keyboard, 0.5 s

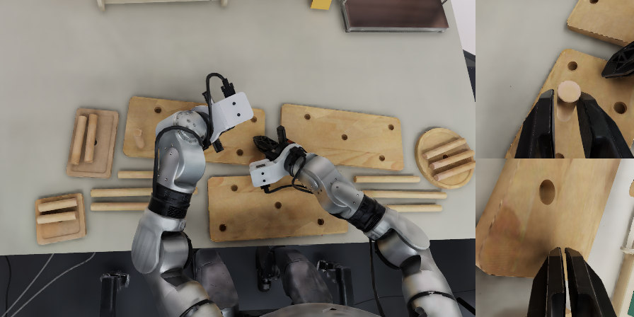R 157 680 232, -52 63 58, -33 -77 54, 2. L 89 602 253, 59 66 47, 44 22 -87, 14. Camera 704, 15 95 26, 99 -16 0

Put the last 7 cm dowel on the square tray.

R> a5 r9 w4 i2 j1 z2 L> a54 f8 s34 q2 j10 x14
